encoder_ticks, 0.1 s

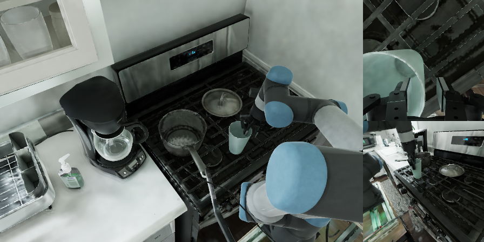R joints -225 -109 137 -117 -83 -4, 331 -97 154, 8 9 -99, -64 -76 -12, 30. Camera -59 516 991, 53 -38 -75, -58 -81 0
-509,803,3607,719,1104,1999,30

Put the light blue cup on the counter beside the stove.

-509,806,3611,712,1104,1999,30
